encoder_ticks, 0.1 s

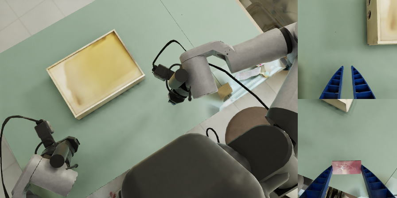R joints -61 -80 70 -135 -68 70 -42, 264 -215 94, 11 6 -99, 45 -89 0, 62. L joints -21 60 -30 -137 39 91 31, 325 229 90, 37 0 -93, 0 -100 0, 17. Camera 153 -23 983, 16 -10 -98, -54 -84 0
1359,1142,2847,507,1272,2845,1569,62,1813,2734,1706,487,2492,3088,2404,17

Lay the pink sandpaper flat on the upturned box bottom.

1315,1167,2824,519,1235,2878,1575,21,1813,2734,1706,487,2492,3088,2404,18
